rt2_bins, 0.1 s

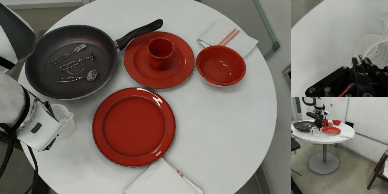R 461 -148 75, 0 10 -100, -9 99 10, 4. Camera 694 -344 640, 4 45 -89, 100 -7 1

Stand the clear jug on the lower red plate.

0 129 128 138 128 128 128 255
